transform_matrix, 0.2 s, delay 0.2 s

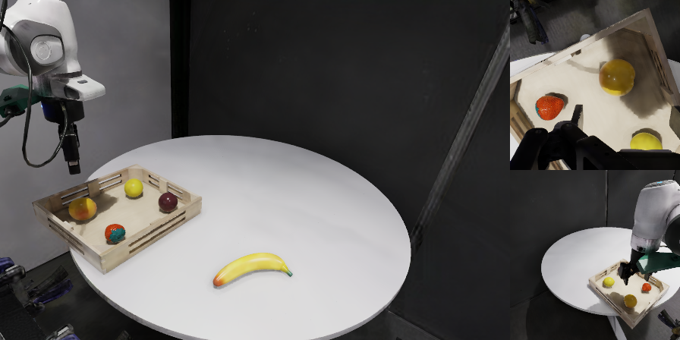R 400 207 160, 0 -1 -100, 42 91 -1, 80. Camera 107 -479 532, 75 48 -46, 58 -80 12
matrix: -0.909 0.417 0.002 0.400 0.417 0.909 -0.012 0.207 -0.007 -0.010 -1.000 0.160; gripper: 0.080

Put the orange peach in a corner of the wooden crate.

matrix: -0.910 0.415 0.004 0.403 0.415 0.910 -0.002 0.211 -0.004 0.000 -1.000 0.160
